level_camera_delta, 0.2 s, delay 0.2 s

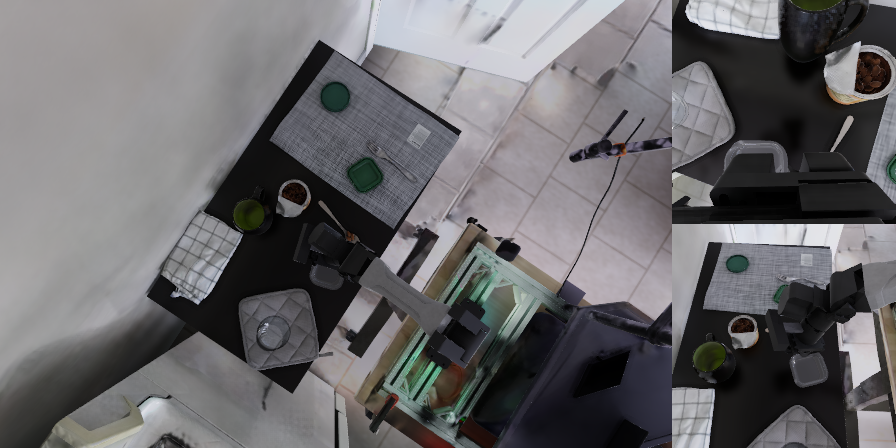R -3 1118 -27, -41 91 4, 28 9 96, 6. Camera 1190, 0 100 5, 100 0 0

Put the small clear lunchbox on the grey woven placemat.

R551497549501511499494
